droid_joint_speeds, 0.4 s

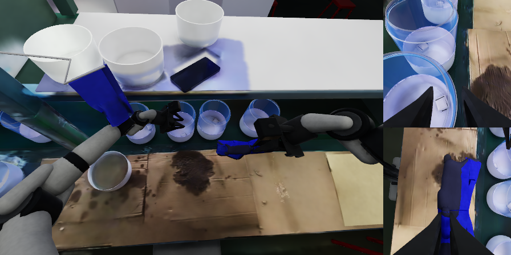R joints -82 92 -60 -126 40 17 -79, 329 -182 387, -3 50 -86, 100 9 1, 9. L joints -53 41 -55 -86 38 10 -50, 524 23 199, 11 -82 -56, -99 -12 -1, 32. Camera 183 22 778, 48 -6 -87, -4 -100 5

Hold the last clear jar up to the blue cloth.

[0.00, 0.00, 0.00, 0.00, 0.00, 0.00, 0.00, 1.00, 0.14, 0.35, 0.09, -0.19, 0.30, -0.26, 0.11, 0.62]
